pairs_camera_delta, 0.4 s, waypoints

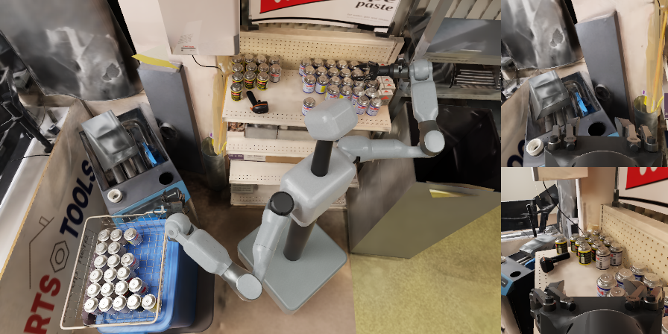R 517 -474 1738, -87 -9 49, 36 -79 49, 89. L -358 108 1576, -29 -45 85, 95 -5 30, 56. Camera 1503, 0 -51 -86

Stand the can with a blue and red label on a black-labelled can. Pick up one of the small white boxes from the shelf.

R: position x=+7 y=+59 z=+18 rotation rx=-6.4 ry=+9.9 rz=-2.0 | L: position x=-42 y=+65 z=+13 rotation rx=-22.2 ry=-7.2 rz=+9.7 grip=+1
